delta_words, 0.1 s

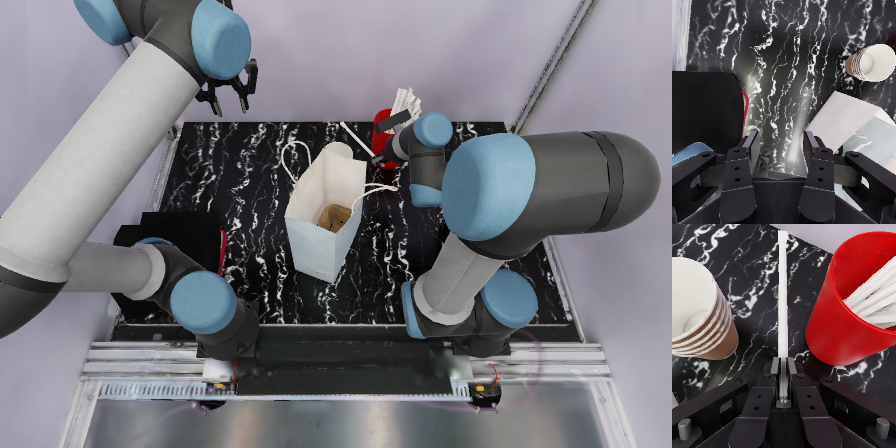R 124 815 705, -28 84 46, 85 0 52, 6. L -207 511 577, 0 100 0, 98 0 22, 40. Camera 941, 0 86 52, 100 0 0

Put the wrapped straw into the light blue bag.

R up 11 tipnear 2 tipright 1 close 1 L right 0 tipaway 0
